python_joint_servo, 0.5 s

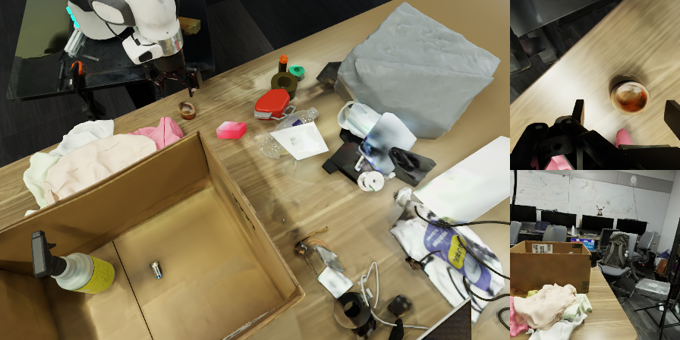R joints 6 13 22 -158 -35 167 82, 296 210 84, -2 -3 -100, 36 93 -3, 75. Camera 931 320 797, -45 8 -89, 17 99 0
arm.servo_j([0.104, 0.235, 0.377, -2.763, -0.603, 2.921, 1.425])
arm.gripper.move(0.075)

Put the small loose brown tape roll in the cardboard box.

arm.servo_j([0.127, 0.271, 0.350, -2.716, -0.629, 2.932, 1.450])
arm.gripper.move(0.074)
